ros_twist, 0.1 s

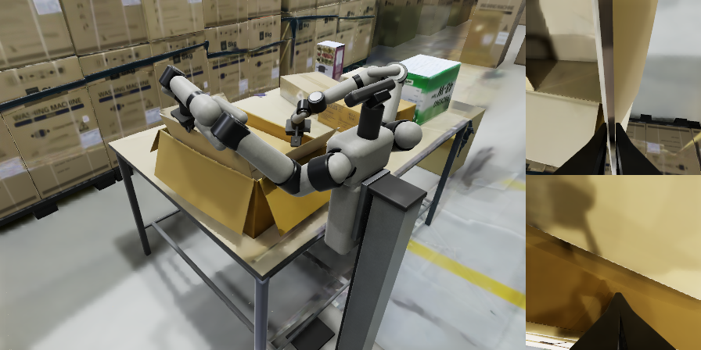R 411 -176 218, 21 -36 -91, 78 63 -7, 0. L 532 275 363, 34 -10 -94, -11 98 -15, 7. Camera -473 777 910, 63 -53 -56, -65 -76 0

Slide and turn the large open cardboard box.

right_twist: {linear: {x: 0.061, y: -0.060, z: -0.006}, angular: {x: -0.03, y: -0.12, z: 0.01}}
right_gripper: {position: 0.000}
left_twist: {linear: {x: -0.075, y: -0.020, z: 0.032}, angular: {x: -0.01, y: -0.01, z: 0.31}}
left_gripper: {position: 0.000}
